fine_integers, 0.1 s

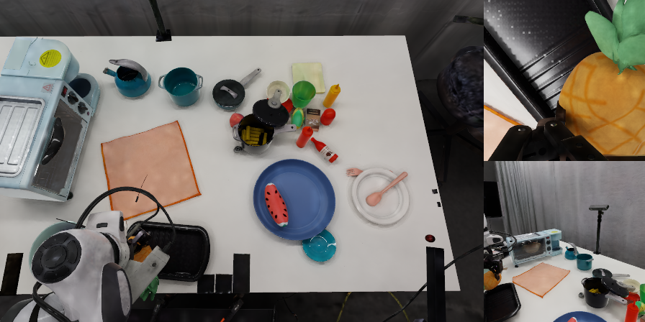R 346 111 118, 0 3 -100, -78 63 2, 70. Camera 345 -165 882, 32 0 -95, 0 -100 0
34552,11079,11788,-13480,28194,476,6985

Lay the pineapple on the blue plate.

34418,10094,12656,-13322,28402,-50,2938
